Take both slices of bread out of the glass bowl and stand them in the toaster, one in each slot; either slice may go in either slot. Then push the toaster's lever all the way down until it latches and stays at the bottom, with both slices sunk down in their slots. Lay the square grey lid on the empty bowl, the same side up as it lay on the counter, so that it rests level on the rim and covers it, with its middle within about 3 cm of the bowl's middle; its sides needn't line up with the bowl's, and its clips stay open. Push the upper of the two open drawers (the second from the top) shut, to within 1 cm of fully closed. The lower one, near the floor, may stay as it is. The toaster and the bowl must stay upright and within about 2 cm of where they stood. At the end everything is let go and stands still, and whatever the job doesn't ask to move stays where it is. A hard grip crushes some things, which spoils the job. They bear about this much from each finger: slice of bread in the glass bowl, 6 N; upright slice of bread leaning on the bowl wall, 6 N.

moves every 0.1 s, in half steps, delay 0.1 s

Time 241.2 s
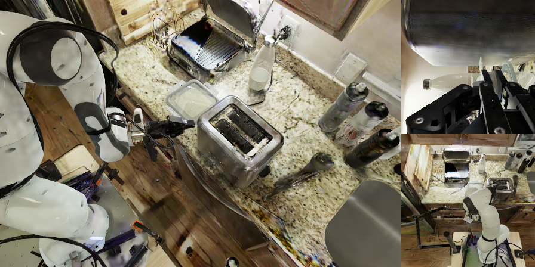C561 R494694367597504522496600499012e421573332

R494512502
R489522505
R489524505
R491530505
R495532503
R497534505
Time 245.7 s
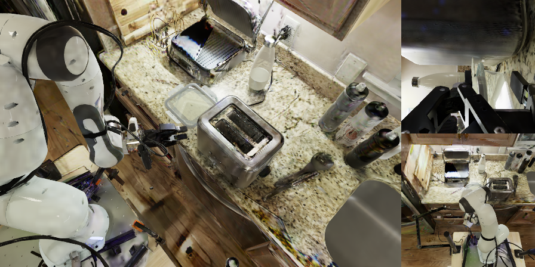C561 R487704361597507522494600496050e419579339

R478484471507500496500
R478484473507500496500
R480484472507500494500
R481482474507500494500
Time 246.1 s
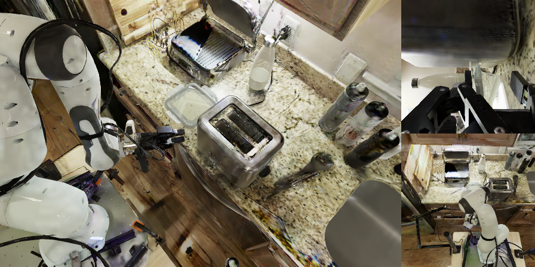C561 R485704359597508523493600496050e419579339

R484482479507500494500
R488484485507500494500
R491484488507502494500
R491484490509502494500
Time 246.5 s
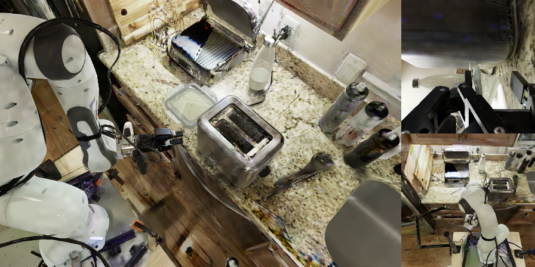C561 R484704357597507523493600495050e418579339

R492484492509500494500
R492484492507500496500
R494490491505500497500
R496494493
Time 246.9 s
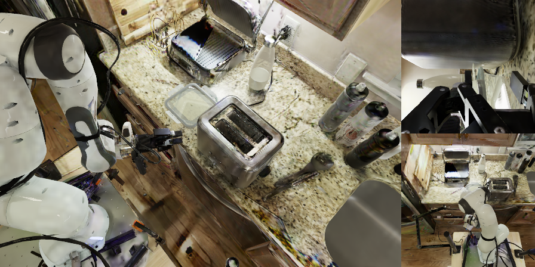C561 R483702357597505523495600498050e418579339

R499496496
hold
hold
hold
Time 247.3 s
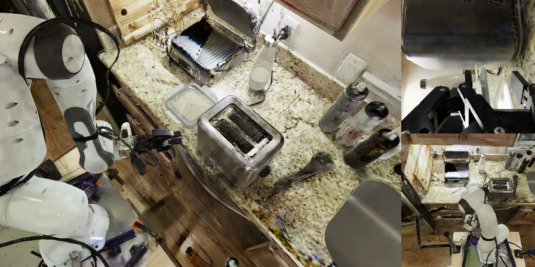C561 R483702356597504523496600499050e417578339

R472508503493492512460
R444514507488484524460
R442514507486484525460
R429512513481478530462
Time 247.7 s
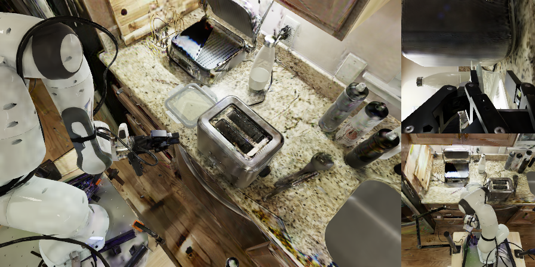C561 R476704356596512527489599496024e416575335

R420514519478474535471
R434512518481476530481
R430512525481474530490
R424518533478472533500
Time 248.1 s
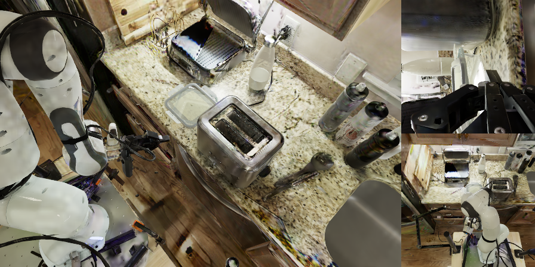C561 R468706357591526533477597488000e414569329

R434520532481474528500
R435522542481474528500
R435528551481474530500
R439532552481474528500
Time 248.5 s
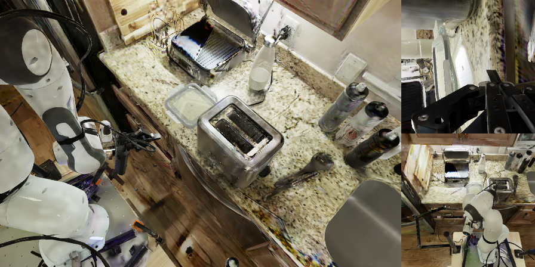C561 R458710362582541540465591478000e413565322

R439534560481474528500
R439540564479474530500
R441540566479474529500
R442542568479474529500
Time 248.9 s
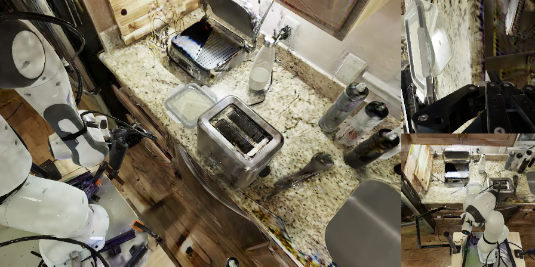C561 R447716370569557545454582466000e413563320

R440546570479474529500
R442548568481474528500
R451564565482478526500
R460584558483482521500
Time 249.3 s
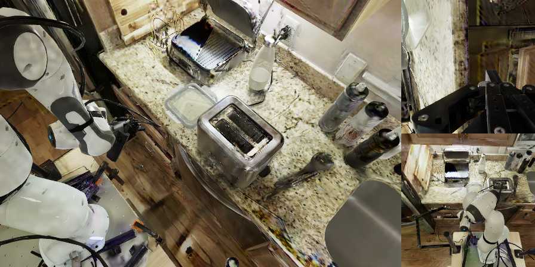C561 R439719378558567547449575458000e414564321

R464600557482484519500
R473590545484488517500
R481600538487492512500
R489606536488494509500
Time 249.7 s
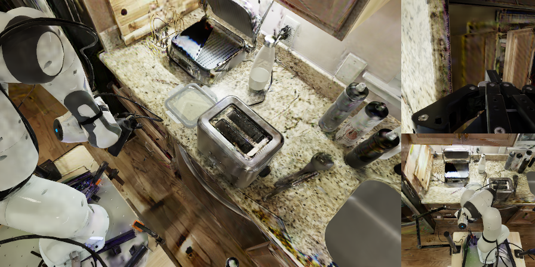C561 R434730384551573546445569452000e417571330

R493616535490496509500
R496600530491496506500
R497606526493498506500
R498610523497498505500
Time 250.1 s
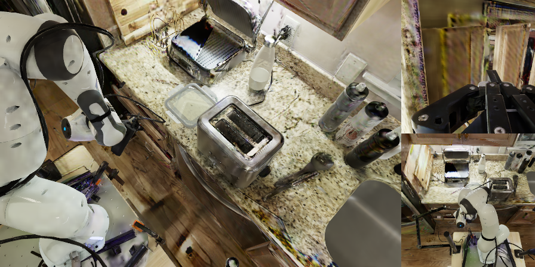C561 R433740387550575543444566450000e419579339

R500616523
R501600518
R502606514
R503610512
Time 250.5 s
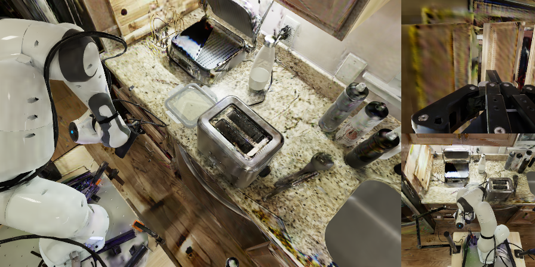C561 R433752388549576542443565450000e421590347

R503618510
R504600507
R509604510
R516606514
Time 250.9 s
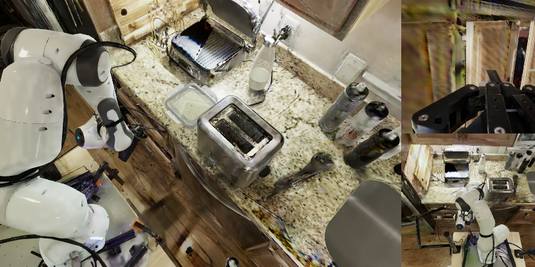C561 R433764389549576543443565450000e422600352

R525598522
R533590524501496498500
R540570526503496495500
R541552528506496492500
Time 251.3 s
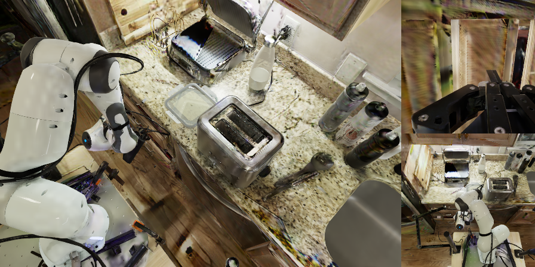C561 R436774393550575543443566451000e424610356

R540538526508496490500
R538528527508496490500
R538524525510496489500e508538508
R538522525510494489500
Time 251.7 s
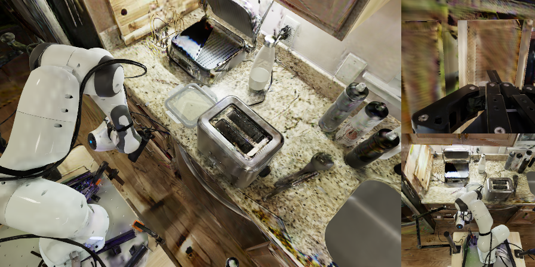C561 R440776397553571546446570454000e424614357

R532522518506494492500
R532520520506496492500
R535520522506496492500
R537518523508496490500
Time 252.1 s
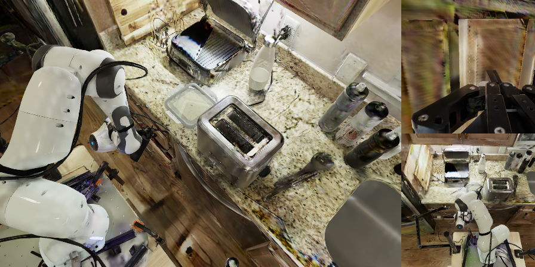C561 R442776399556568548449574456000e424616357

R534518520506496492500
R534518520506494492500
R532516518506494492500
R534516518506494492500
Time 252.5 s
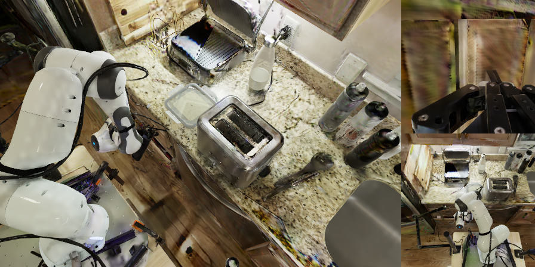C561 R444776401557565550451576458000e425618358

R534516520506494492500
R529516517506494492500
R526516514504496493500
R523516508503496495500
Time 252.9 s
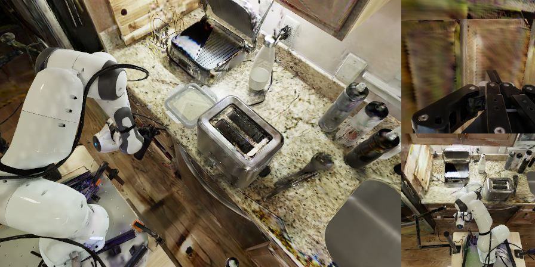C561 R446776402559563551452578459000e425619358

R521516507501496496500
R518516505501494498500
R518516505501494498500
R516516504
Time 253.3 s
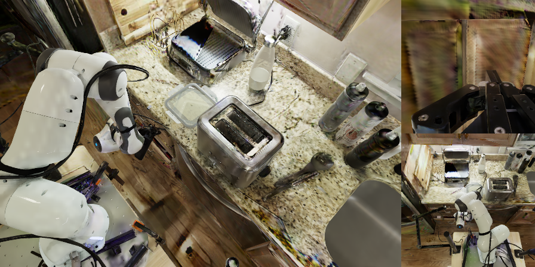C561 R446777402558563552453578459000e425619358

R516512504
R512506507
R511502510
R511498510
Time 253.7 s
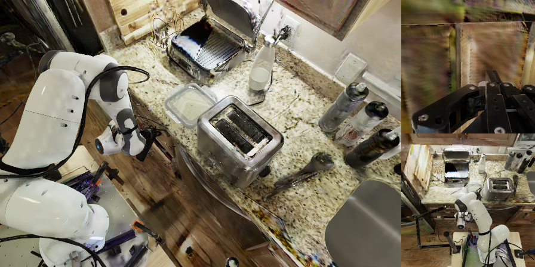C561 R447778402558563552453578458000e425620358

R511498510
R511498510
R489488490495500505500
R469478471489500511500
R445458451484500517540
R425438431479500522540
R411410416479500522540
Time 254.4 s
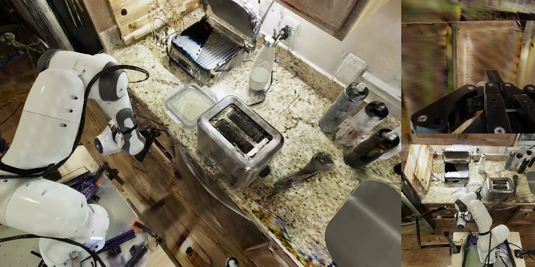C561 R442776398554568550449573454016e424615357

R405390408480502520540
R429406422483502515540
R453428440488500508540
R474454457489500505540
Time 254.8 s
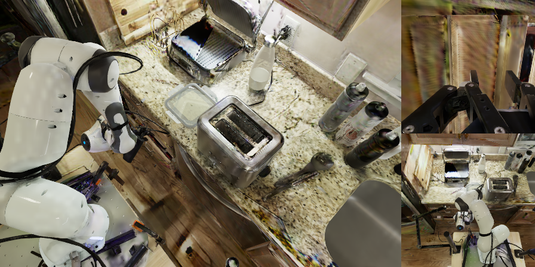C561 R434767392550573547445568452047e423606355

R482474465490500503540
R484484471490500503532
R483486474490500503523
R485486481492500502515
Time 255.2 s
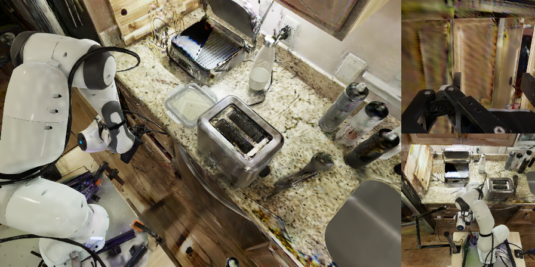C561 R433765389549574545444567451081e423602353

R489486490496500501506
R495490497
R500496500
hold
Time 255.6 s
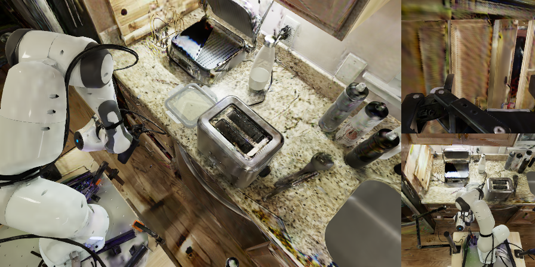C561 R431763388549575544444566449087e422600352

R502504499
R502504499
R502504499
R502504499
R502504499
R502504499
R502504499
R502504499
R502504499
R500504500
R500504500
R501504502
R501504502
R501504502
R499502504
R499502504
R499502504
hold
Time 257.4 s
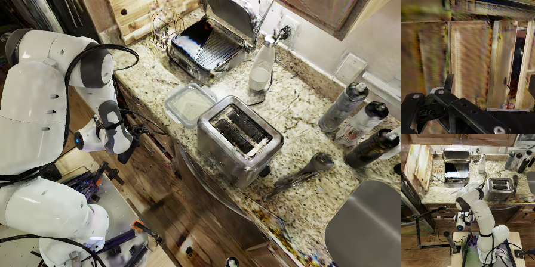C561 R432763387549576543444566450087e422600352

hold
hold
hold
hold
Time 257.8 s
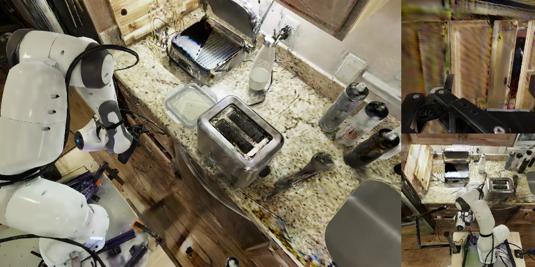C561 R432764388549576543444565450087e422600352

hold
hold
hold
hold
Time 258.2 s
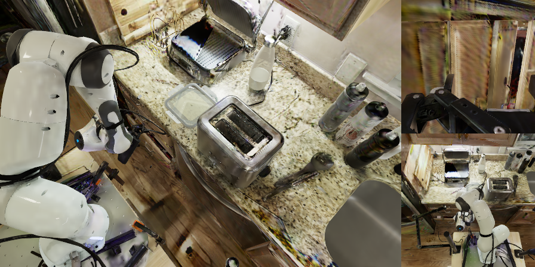C561 R432764388549576543444565450087e422600352

hold
hold
hold
hold
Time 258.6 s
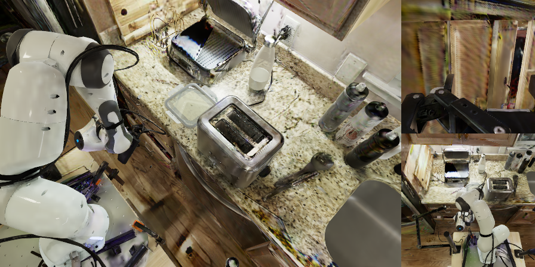C561 R431764388549576543444565450087e422600352

hold
hold
hold
hold
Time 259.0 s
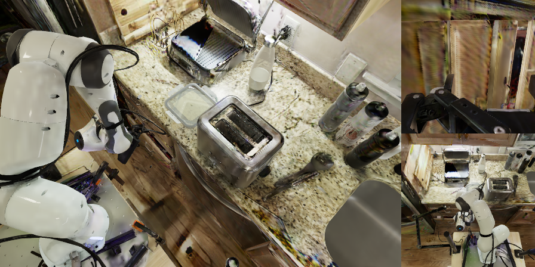C561 R431764388549576543444565450087e422600352

done
